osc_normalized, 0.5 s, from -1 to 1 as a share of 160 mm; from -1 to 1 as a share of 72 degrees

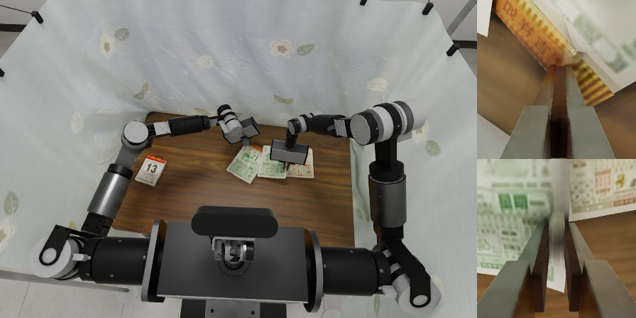R 445 -200 70, -5 -7 -100, -17 -98 7, 8. L 582 -47 34, 9 -38 -92, -20 90 -39, 0. Camera -92 -7 1182, 45 1 -89, 4 -100 1

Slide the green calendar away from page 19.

[0.022, -0.031, 0.012, -0.002, -0.005, 0.005, 1.00, 0.000, 0.000, 0.000, 0.000, 0.000, 0.000, 1.00]
